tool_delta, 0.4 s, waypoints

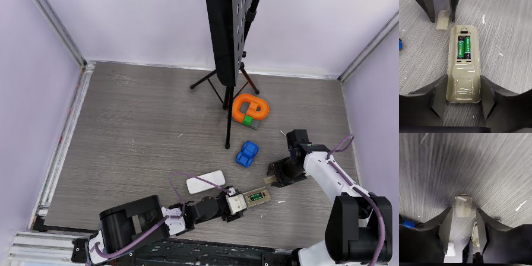R 273 880 201, 0 100 0, 30 0 -96, 38. L 152 874 118, 92 28 28, 30 0 -96, 49. Camera 892, 1 92 40, 100 -1 0

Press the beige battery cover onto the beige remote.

R501500501499500501472 L497500500500498500458
